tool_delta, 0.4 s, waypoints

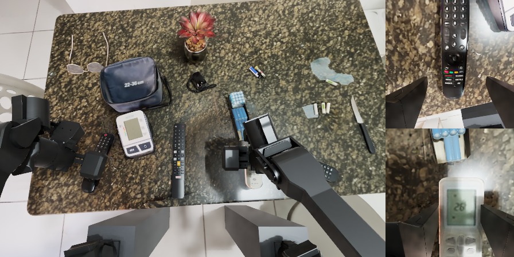R 158 600 90, 0 97 24, 100 0 0, 38. L -312 552 65, 0 100 -2, 98 -1 -22, 65. Camera 655, -2 96 28, 100 2 0

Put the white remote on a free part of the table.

R492500528500500501489 L500500500500500500501
